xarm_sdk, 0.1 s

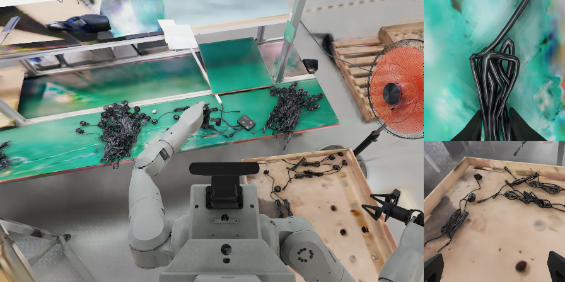R 216 -686 155, 59 65 -49, 59 -76 -29, 89. L 739 93 18, 11 -1 -99, -98 17 -11, 24. Camera -94 17 1286, 50 2 -87, 0 -100 -3
right.set_servo_cartesian([216.0, -685.8, 155.1, -148.8, -55.4, 11.3])
right.set_gripper_position(844)
left.set_servo_cartesian([738.8, 93.0, 18.3, -173.7, 0.5, -99.9])
left.set_gripper_position(224)

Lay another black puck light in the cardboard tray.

right.set_servo_cartesian([216.1, -685.8, 155.1, -148.8, -55.4, 11.3])
left.set_servo_cartesian([737.0, 93.5, 46.7, -173.5, 0.3, -100.0])
left.set_gripper_position(0)
